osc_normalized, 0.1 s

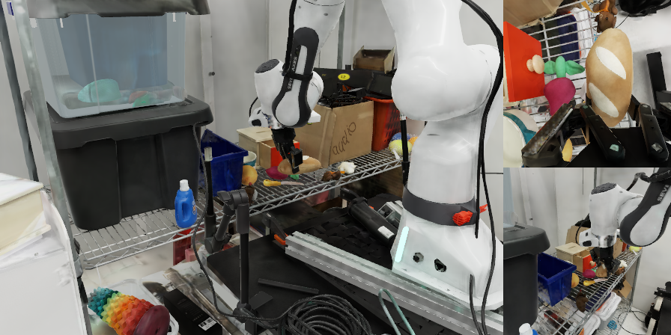R 581 -104 80, 12 -35 -93, -98 11 -16, 50. Camera -428 650 569, 80 -48 -37, -52 -85 -1

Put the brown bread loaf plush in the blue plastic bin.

[0.078, 0.059, 0.099, 0.077, -0.029, -0.036, 0.78]
